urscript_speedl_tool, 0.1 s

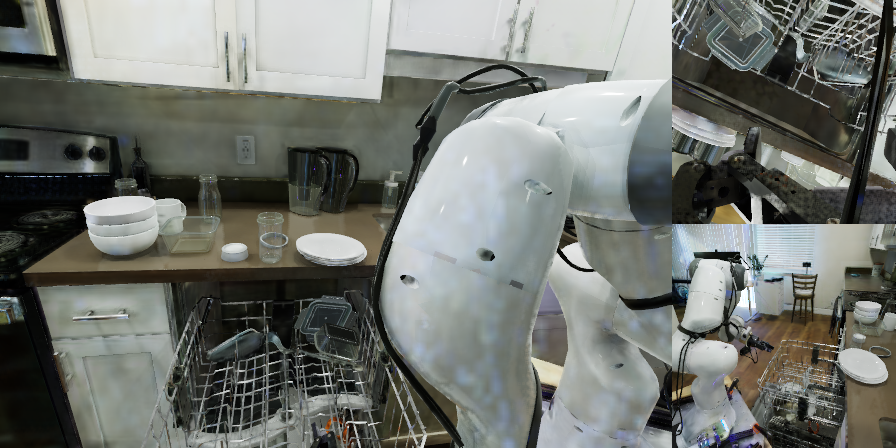R -43 508 368, -18 31 93, -86 41 -30, 85. Camera 419, 2 34 94, 100 -6 0

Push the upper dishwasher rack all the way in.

speedl(in_tool([0.069, 0.034, -0.048, -0.02, 0.04, -0.07]), a=5)
rq_move(0)
